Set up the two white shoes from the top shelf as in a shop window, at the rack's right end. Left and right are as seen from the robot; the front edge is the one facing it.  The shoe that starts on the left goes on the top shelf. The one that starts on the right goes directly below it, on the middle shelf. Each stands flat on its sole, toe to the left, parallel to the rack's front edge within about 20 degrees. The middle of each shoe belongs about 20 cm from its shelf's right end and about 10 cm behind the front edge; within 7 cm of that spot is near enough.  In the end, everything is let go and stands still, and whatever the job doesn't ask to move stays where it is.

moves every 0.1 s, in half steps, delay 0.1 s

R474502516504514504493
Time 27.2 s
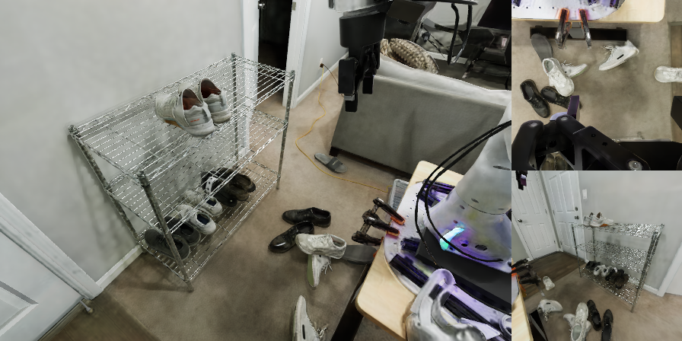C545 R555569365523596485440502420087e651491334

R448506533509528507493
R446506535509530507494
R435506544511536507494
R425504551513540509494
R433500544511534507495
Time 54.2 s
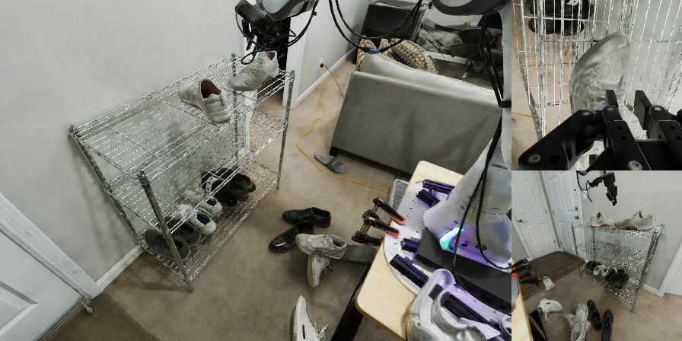C545 R495584492470589535421457544023e597513384

R458500437508524503505
R465498448508518505500
R461498448509518507500
R459498450511522509500
R451502443513524509500
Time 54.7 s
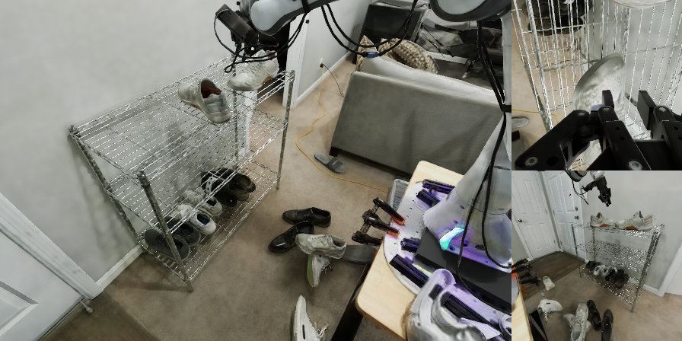C545 R486585481476587542428455553029e592513378

R458502454511518509500
R453506451513518509500
R450506455515520512500
R443508450517522512500
R452508459513516511500
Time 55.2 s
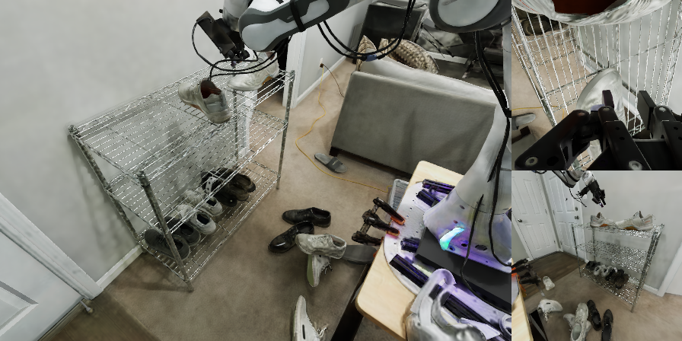C545 R476585469481582554439447559029e586515369

R446508456515516512500
R442506460517520512500
R438504458517522512500
R447506465513518509500
R453506471511516507500
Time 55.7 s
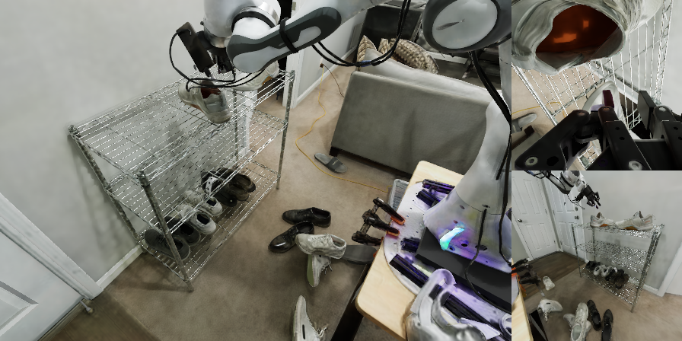C545 R465587458484575564450438560029e580518362

R462504480512514505500
R467502487512512505500
R471502487510510503500
R475504489508510503500
R479504494506508503500
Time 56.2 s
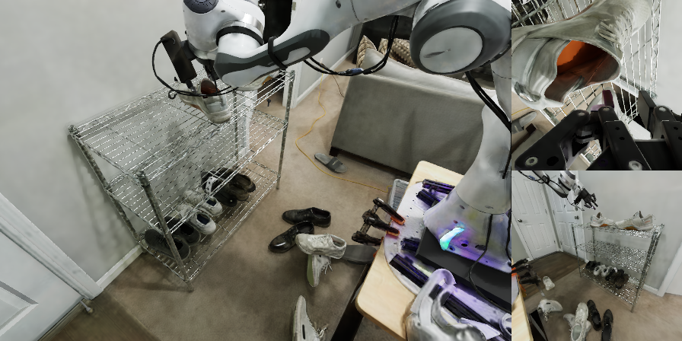C545 R460587453487570570456433560029e576523357

R482504496504506502500
R484504496504506502500e479528486
R484504496504506502500e480528484
R485506492502506502500
R487508493
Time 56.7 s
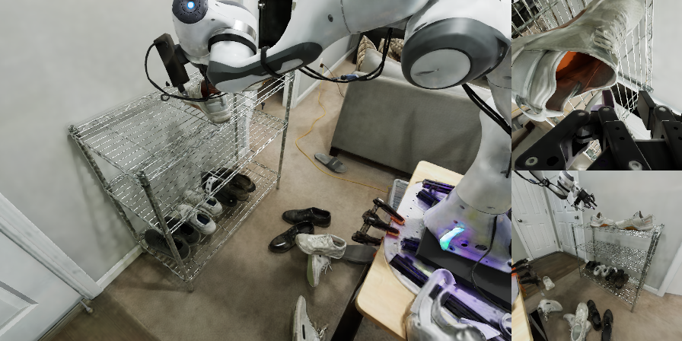C545 R457587451489567574460429558029e573526355

R490508499
R495508506
R499508508
R499508506
R500508504
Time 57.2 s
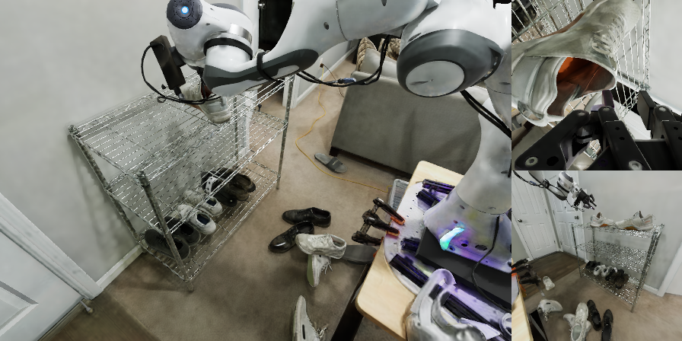C545 R456587450490566575462428558029e571528353

R498508504
R498506504
R500504504
hold
hold
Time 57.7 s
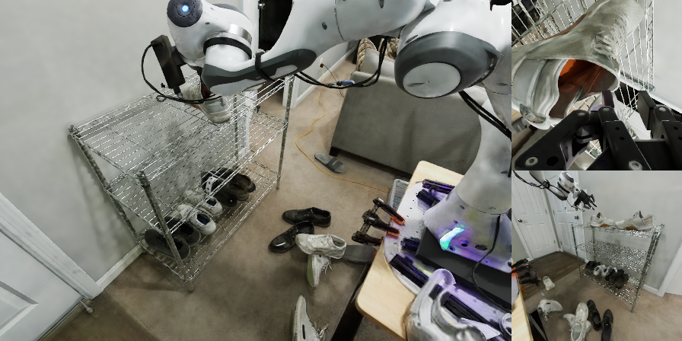C545 R456588451490567574463429559029e571529354

hold
hold
hold
hold
hold
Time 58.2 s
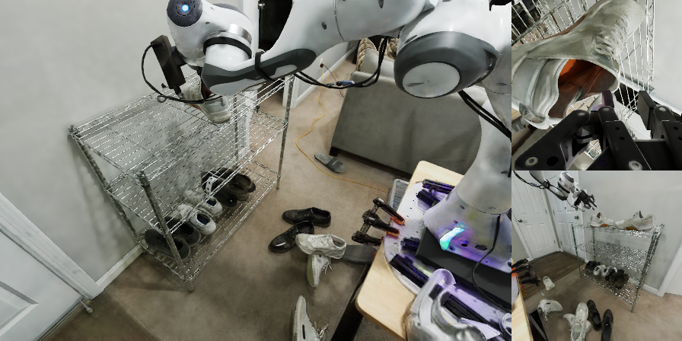C545 R456588451489567573461429559029e571530354

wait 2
R506518517509510493506
R511540535518520486506
R501558554520522486505
R485568569521518490500
R471564573519512496500
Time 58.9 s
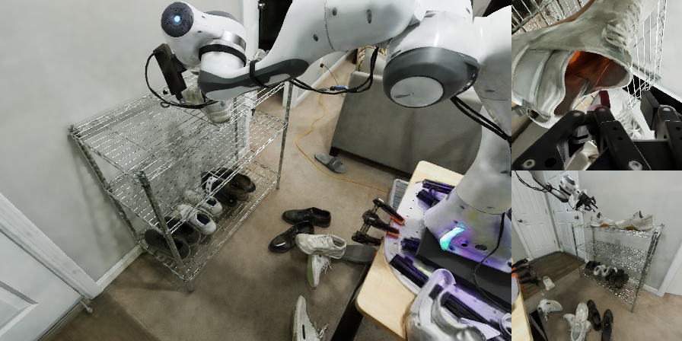C545 R459594455500566575460431560035e568536356

R465556571514508501500
R465538553510506503500
R468522535508502505500
R475502510506500505500e492556517
R485494492e493522493
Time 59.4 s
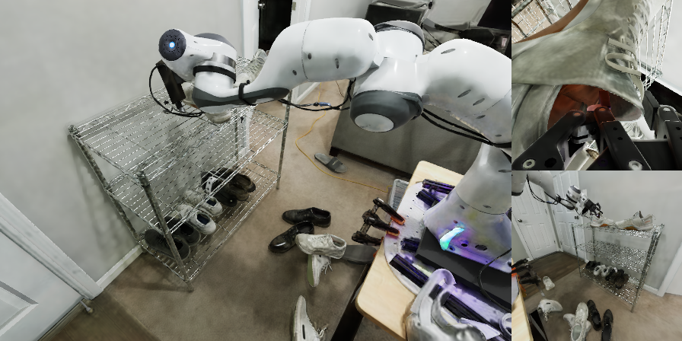C545 R455603466504562578463428559035e563553366

R489490487504500500464
R491488487506498499464
R493490491506500499467
R496492498506500499477
R498496498506500499483
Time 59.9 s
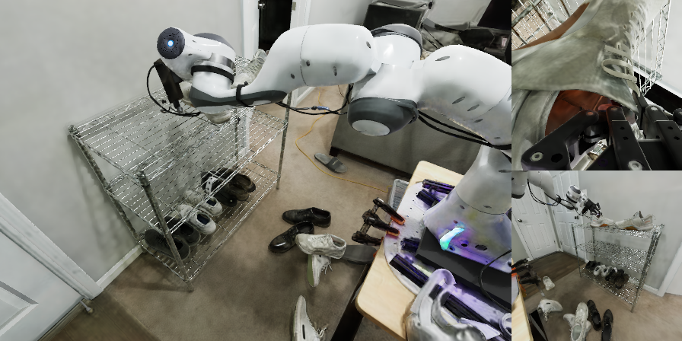C545 R454603465503563578463428559017e563555365

R498496498506500499483
R498496498506500499483
hold
hold
hold
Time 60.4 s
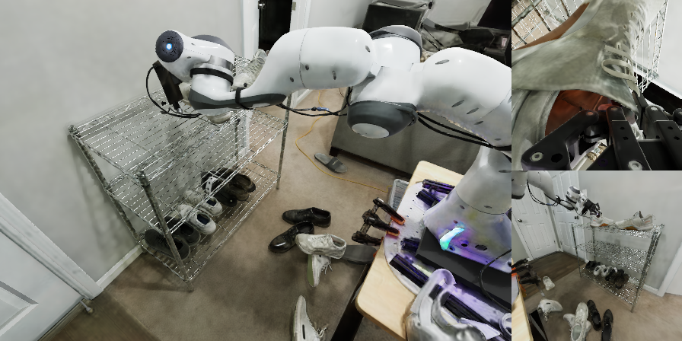C545 R454602464503561579462427557017e563555365

hold
R508478499
R515458495
R521434492
R524414484
R520424484
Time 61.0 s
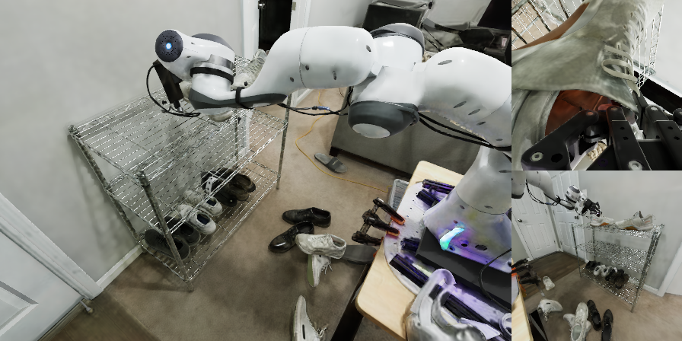C545 R455598465504559581462426556017e563553363

R518444486
R515466489
R513480493
R509484495
R507482495
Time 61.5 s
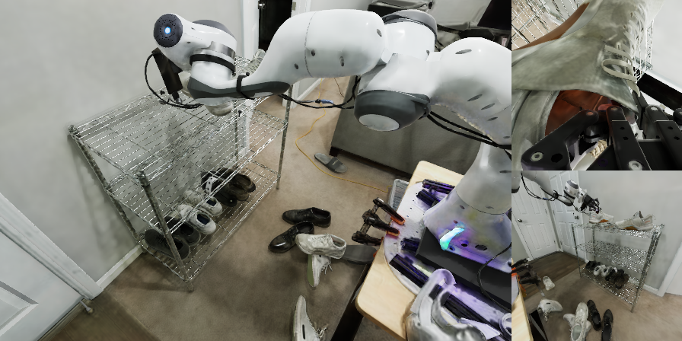C545 R457593463504560580464426557017e564548361

R505482494
R502486496
R500494498
hold
R498506500
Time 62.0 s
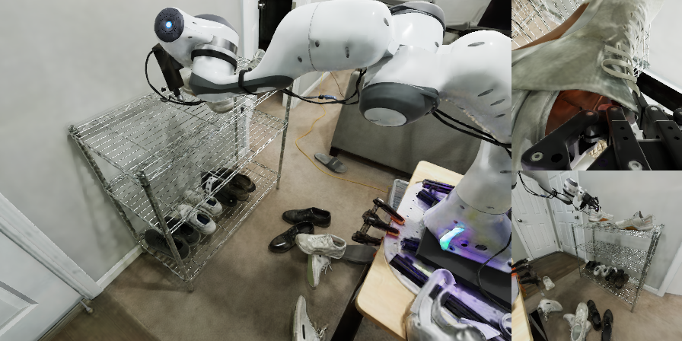C545 R458590462504560580462427557017e564545359

R496506502
R496502502
R496500504
R498498504
R498498504
R498498504
R498498504
R517494490496484500490
R537490474492468497490
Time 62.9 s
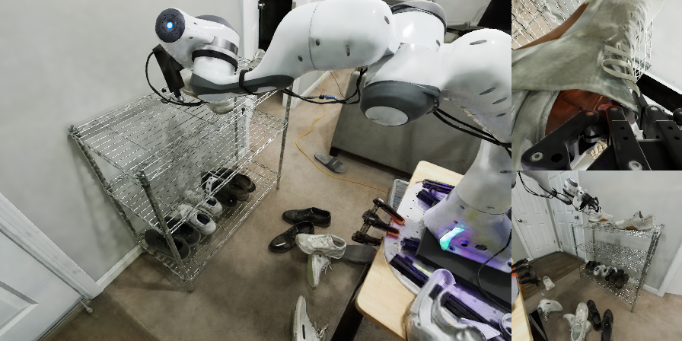C545 R457591462502560580462427556017e566541358

R564488458486456495490e573342429
R595490439483450492490e598320429
R614496425477450490490
R631512421473450487490
R634524423473450487490
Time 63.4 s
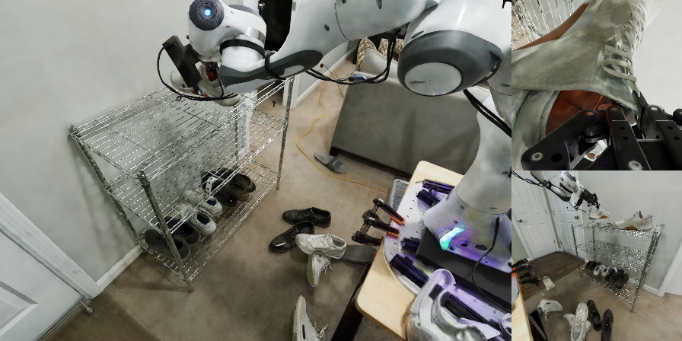C545 R461585459481561577446428544017e574525352

R626520426475448489490
R620512428475446489490
R613506431477446490490
R609500437477446492490
R608496445479446492490
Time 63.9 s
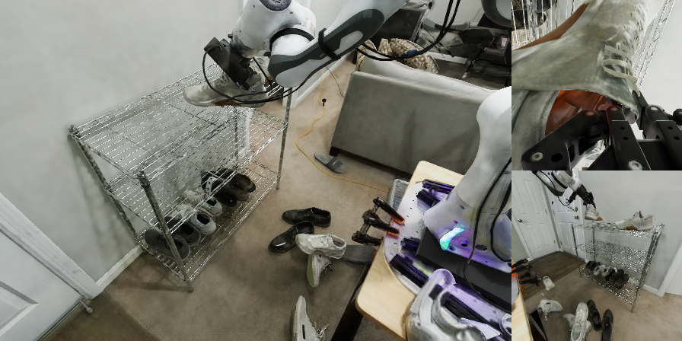C545 R480587450462572558427438528017e596504355

R605496456481448494490
R584496466486462497490
R577500472488466497490
R561506474490474497490
R566510481490472495490
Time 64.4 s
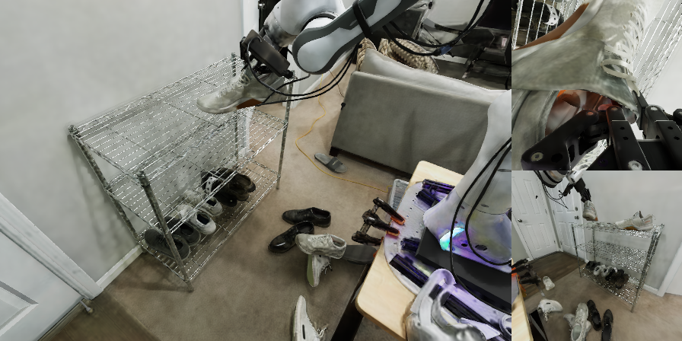C545 R493585446451577541419443512017e612496360

R561512488492476495490
R575514495491472493490
R565514492491478493490
R549514489490486495490
R557518494490480495490
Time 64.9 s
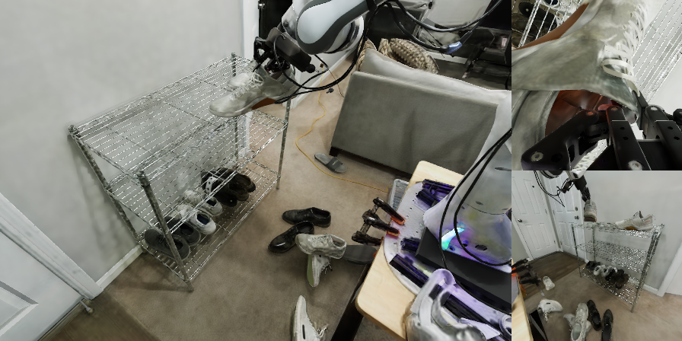C545 R502585448448579533417445500017e618494360

R572526503489472493490
R581528510487470491490
R584538521487472493490
R580546524488472495490
R576554526488472497490
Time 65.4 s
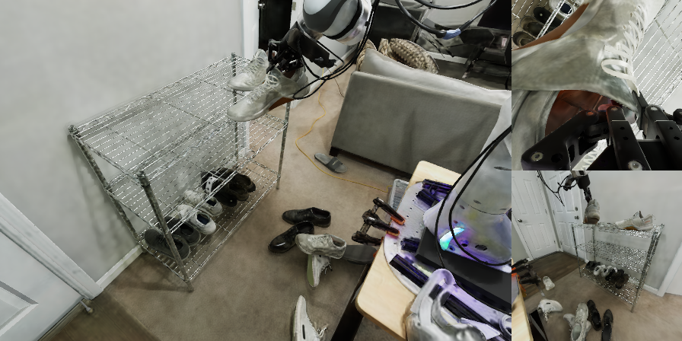C545 R513588452447582522415449486017e621493360

R555546516490480499490
R546558519490484501490
R538570522490486501490
R539584528490486501490
R532572525490490501490
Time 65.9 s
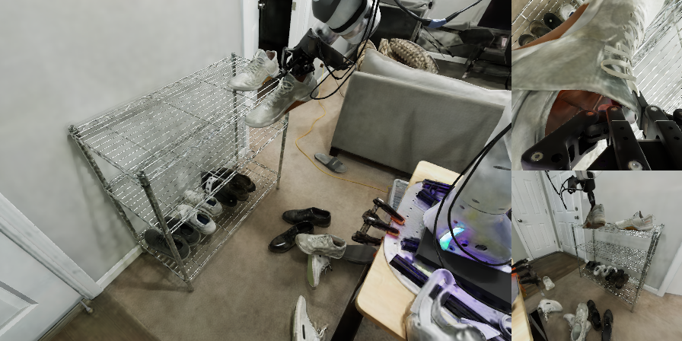C545 R525598458446583513417450475017e620494364

R527574531492492503490
R521574532491494505490
R522582536491494507490
R517570532491496505490
R515574534491496507490
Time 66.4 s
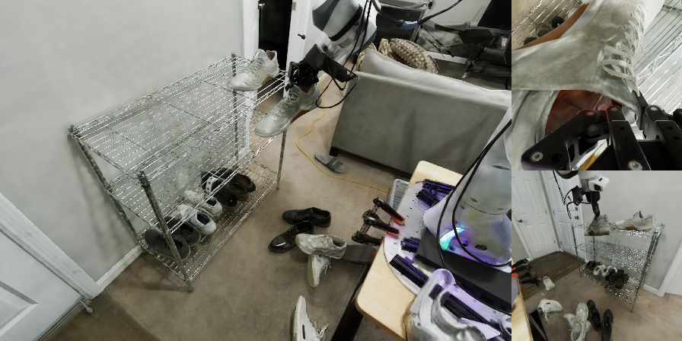C545 R532611464445583510419450470017e615497370

R513578535493498509490
R512586537493498509490
R511572531493500507490
R507576533493500509490
R505578535493500511490
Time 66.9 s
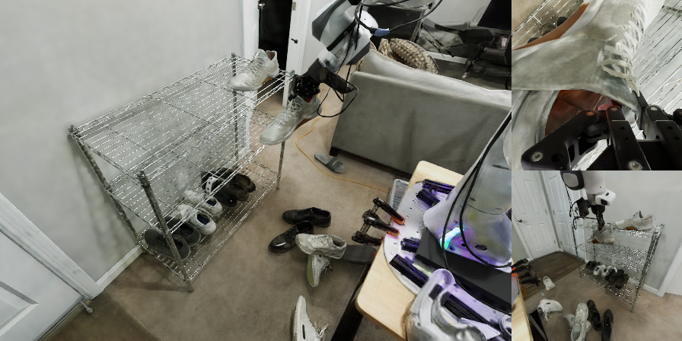C545 R536623469444582508420449468017e609502378

R504588539495500512490
R505574533495502510490
R502578536495502510490e478550562
R498580540495502512490e479556566
R499586546495502514490
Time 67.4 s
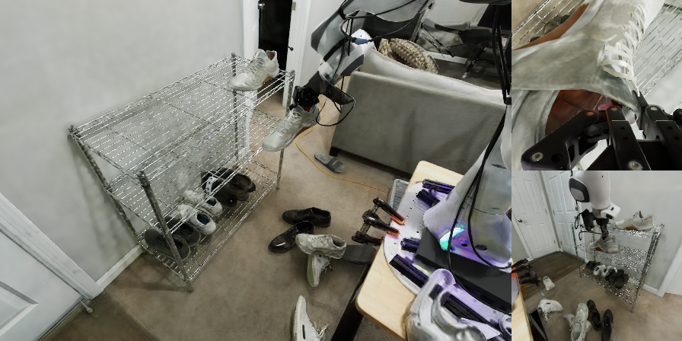C545 R538637475441581507422446467017e604510386

R500572538495504514490
R496574544495504514490
R491576547495502514490
R487582553494502516490
R488568543495502514490
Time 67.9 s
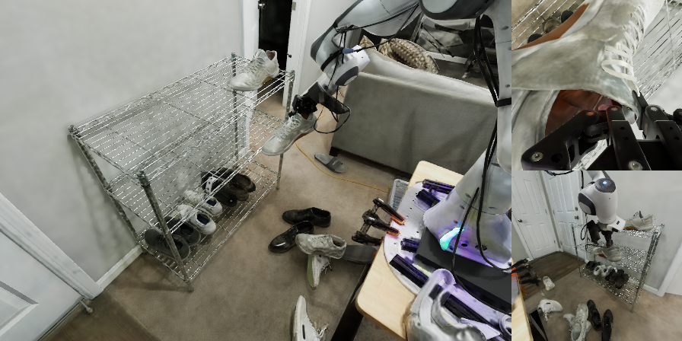C545 R539648482438578507425443467017e602518395

R483570551497502514490
R476570558496502516490
R469572567496502518490
R475558552496504516490
R466554557496504516490
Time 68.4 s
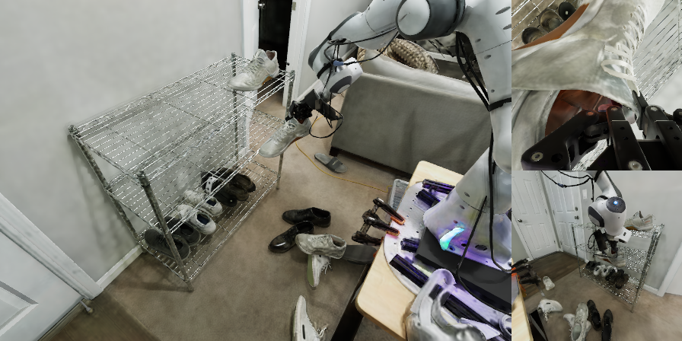C545 R537659491434575506428440466017e600530404

R454548562496502516490
R445542569496502518490
R436534574496502518490
R430530575494504519490
R433524568492504517490
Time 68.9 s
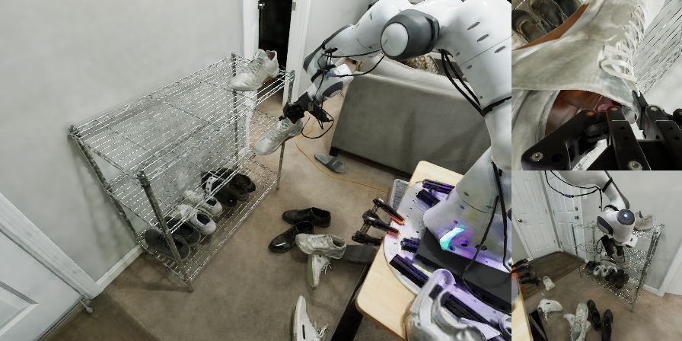C545 R530664502429571507433436463017e599543410

R427524567490504517490
R427524565490504515490
R436524556491502513490
R443530549491502513490
R452532539489502511490
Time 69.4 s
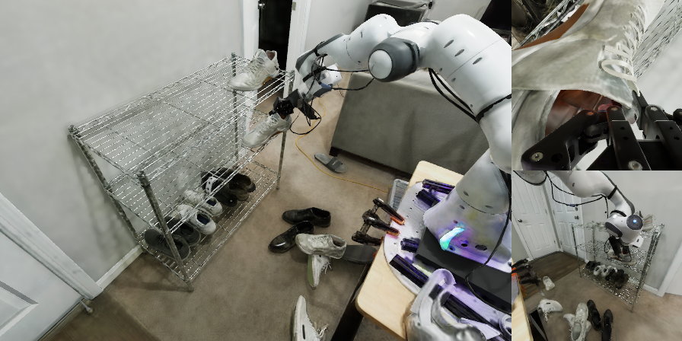C545 R519665514425565508437432463017e598558415

R458532534489502511490
R463532526489500509490
R468528517489500507490
R473530509489500507490
R478530504489500505490
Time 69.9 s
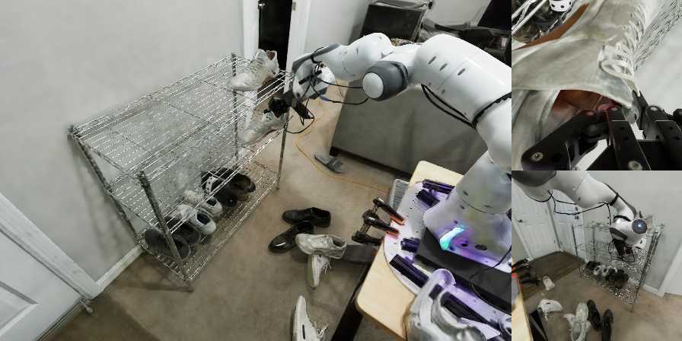C545 R513667520422562508440429463017e599571417

R480532500489500505490
R480532498489500505490
R480534496489498505490
R482532494489498505490
R485528490490498503490
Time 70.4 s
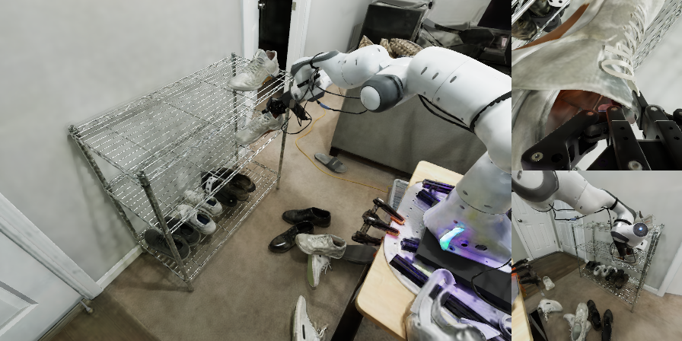C545 R511669523421561508441428463017e600580417

R487524487490498503490
R488520483490498503490
R490516481488498501490
R490516481488500501490
R491514485490500501490
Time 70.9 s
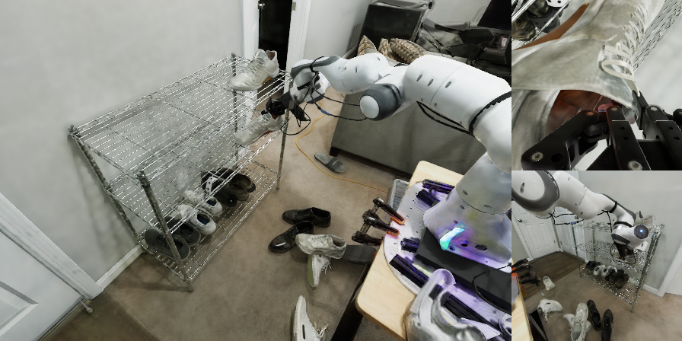C545 R510671523420560507442427463017e602586417

R493512489494500501490
R495506493
hold
hold
R500494502
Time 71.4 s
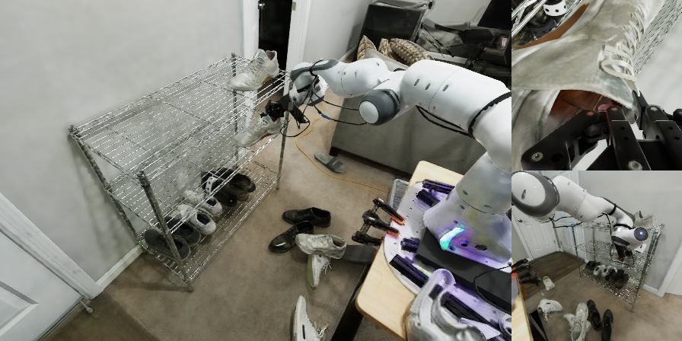C545 R510673521420560505442426466017e602589416

R500496502
hold
hold
hold
R500500500500500500514
R500500500500500500513
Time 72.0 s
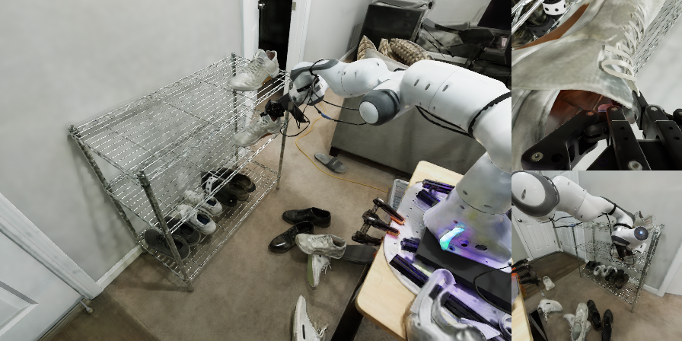C545 R509672522420560505442426466017e602589416

R500500500500500500513
R502502498500500500506
R504506496
R504508496
R504508496
R504506496
R504506498
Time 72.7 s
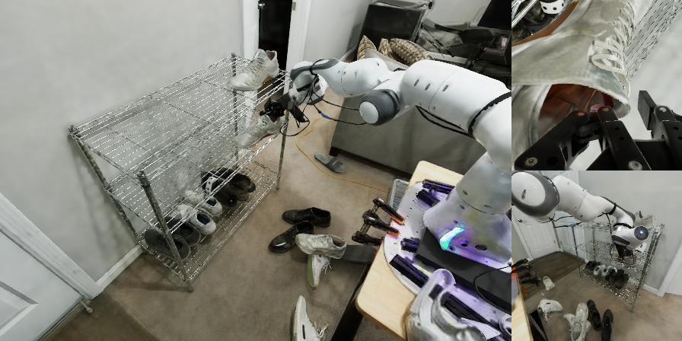C545 R509672522420560505442426466030e602589416

R502504498
hold
R508492501
R516484504
R525474507
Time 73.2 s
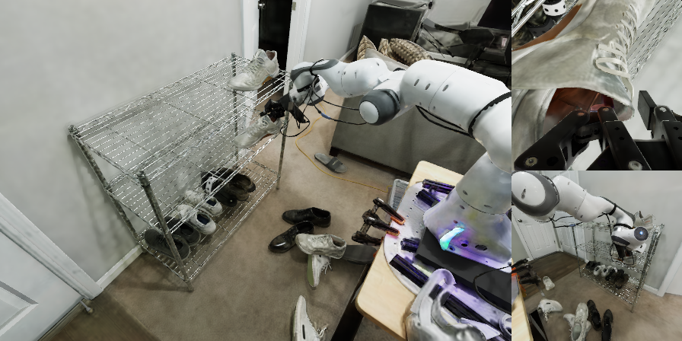C545 R510672522420560505442426467030e602587417

R533468507
R546466501
R557470494
R568480479498510498500
R578490468496520498500
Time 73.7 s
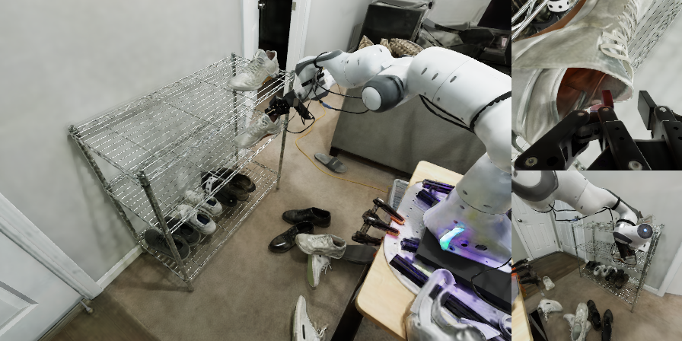C545 R517669524420560506442426467030e602578418

R575500457495534493500
R571508449493542491500
R564528442491546489495
R562546442491548487495
R545540452495534489500
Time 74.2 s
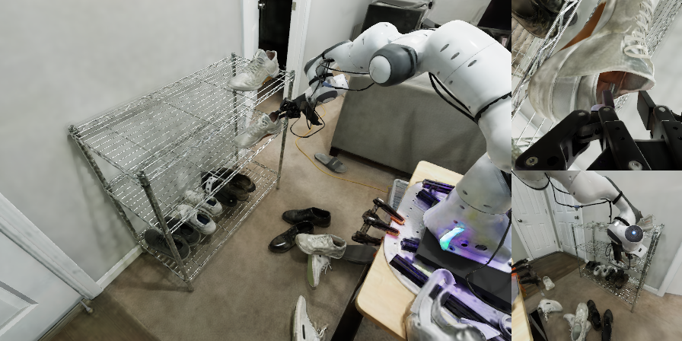C545 R531672520426562524434426488025e601560417

R534554465497522492488
R524564482499512494488
R520572496501510494489
R513588509503506494488
R504598522504504496489
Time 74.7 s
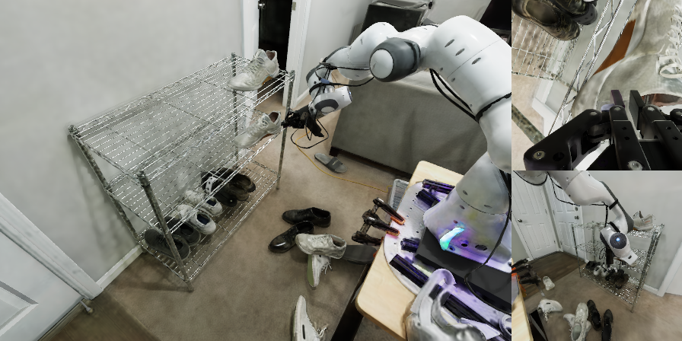C545 R537683514430566528431428498012e600560416

R497586530506504499490
R483564551506504499500
R473540566506504499500
R474520562506504499500
R476512562504504498490
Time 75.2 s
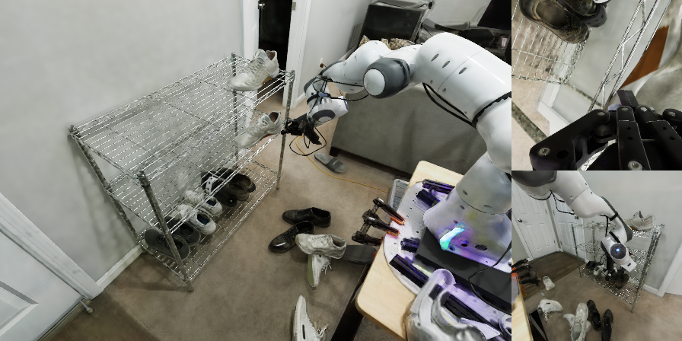C545 R535693517430565529431428497001e600571417

R480510558504504496498
R483510553502504496498
R483512547502504496500
R484514541
R486514537
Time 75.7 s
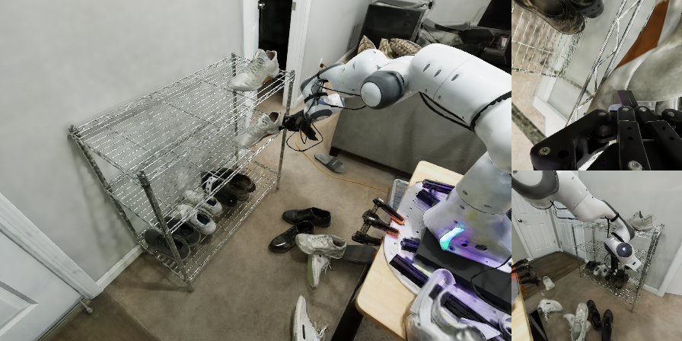C545 R533691524430565530431427497000e600578417

R486514535
R487512533
R485512533
R485512529
R488512521
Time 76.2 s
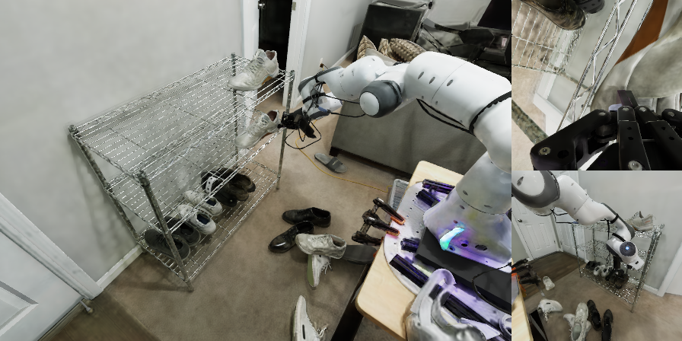C545 R532691528431565530431428497000e601584417

R490512515
R491512511
R493512509
R493512509
R493506509
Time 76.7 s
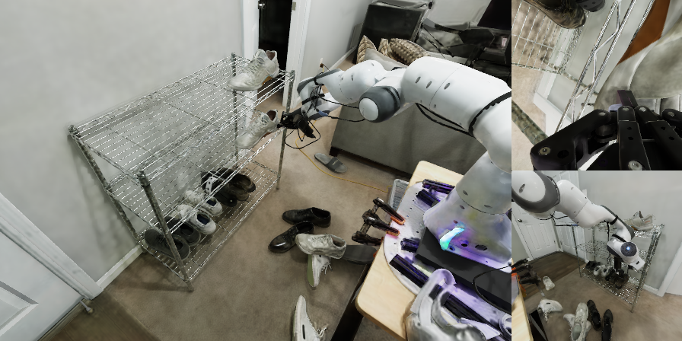C545 R531693529431566530430428498000e601588416

R493496513
R492488515
R493484511
R495488508
R498492502
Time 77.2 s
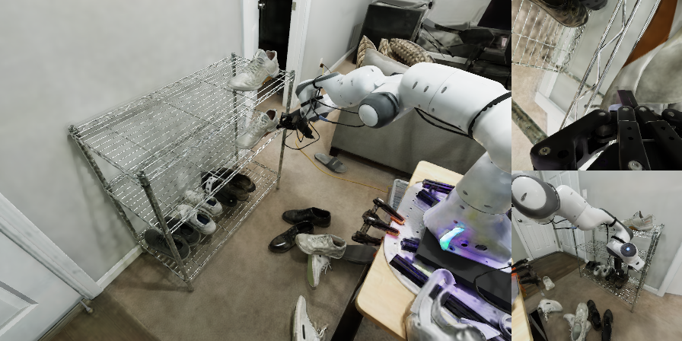C545 R531694530431566531430429497000e602591415

hold
hold
hold
R526474484500500500514
R549450471
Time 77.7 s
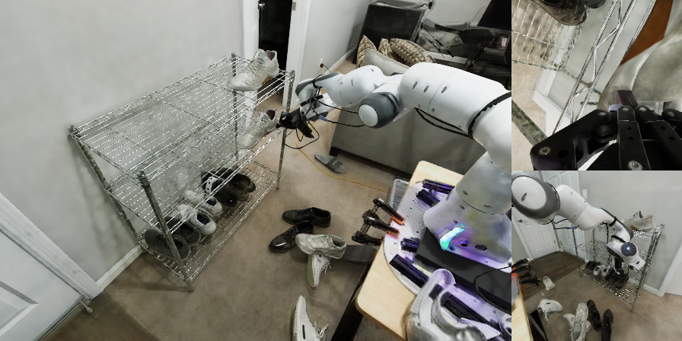C545 R531693531432566531430429497001e602587416

R556416461500500500518
R555386451498498502509
R544368440498496502536
R535362429498494502531
R534392423498494504540
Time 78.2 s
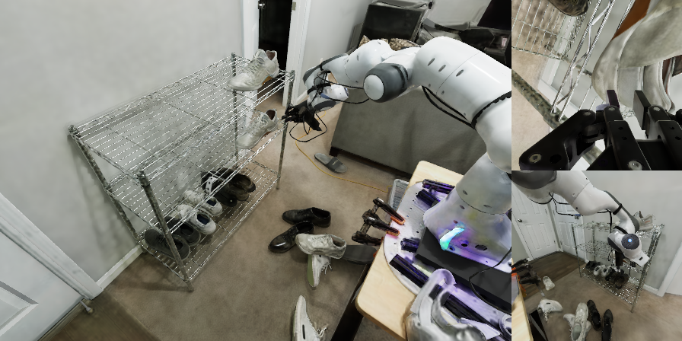C545 R540677531434567534429430498030e601568418

R536426423496494504540
R535456429496494504540
R530474437497492506538
R525478448499492506529
R520478458499494508520
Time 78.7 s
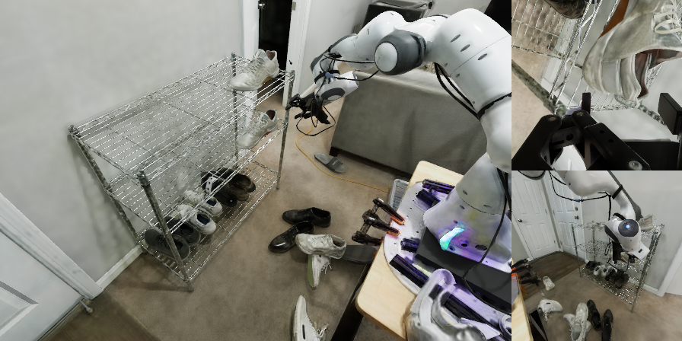C545 R545670525435568533428431499072e602553416

R518474464501494508511
R514472465501494508500
R513470467501494508500
R507472469501494508500
R503476472501494508500
